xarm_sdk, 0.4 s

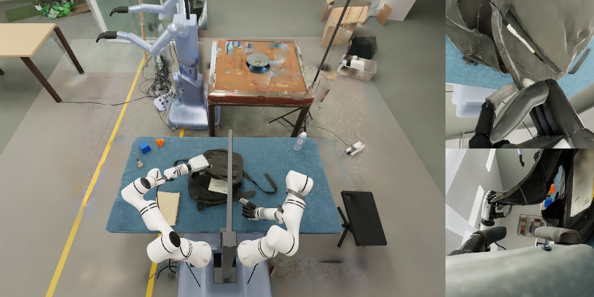R 304 -103 140, 66 74 15, 15 7 -99, 38, tips 5 98 123, -4 133 139, -16 83 83, -30 82 72, -46 85 63. L 463 102 204, -23 -44 -87, 54 -80 26, 5, tips 14 95 112, 38 111 138, 36 81 84, 45 81 67, 59 83 57. Camera -191 20 1399, 57 -2 -82, -2 -100 0
right.set_servo_cartesian([303.7, -103.3, 139.8, -81.5, -3.7, -42.3])
right.set_gripper_position(326)
right.move_thumb(5.2, 97.5, 123.4)
right.move_index(-4.2, 132.6, 139.0)
right.move_middle(-16.4, 83.3, 83.1)
right.move_ring(-29.8, 82.5, 71.7)
right.move_little(-46.1, 85.4, 63.3)
left.set_servo_cartesian([463.3, 102.4, 204.3, 163.3, 24.8, 26.8])
left.set_gripper_position(45)
left.move_thumb(14.1, 95.4, 111.9)
left.move_index(37.6, 110.9, 137.5)
left.move_middle(35.5, 80.9, 84.3)
left.move_ring(44.9, 80.6, 67.5)
left.move_little(59.1, 82.5, 56.6)

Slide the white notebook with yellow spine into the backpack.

right.set_servo_cartesian([274.1, -73.5, 147.8, -72.9, -22.4, -21.4])
right.set_gripper_position(440)
right.move_thumb(5.0, 96.4, 124.8)
right.move_index(-4.1, 134.9, 139.3)
left.set_servo_cartesian([417.3, 110.0, 134.9, 148.8, 9.3, 23.6])
left.set_gripper_position(0)
left.move_thumb(14.5, 95.2, 112.7)
left.move_index(37.6, 111.1, 137.6)
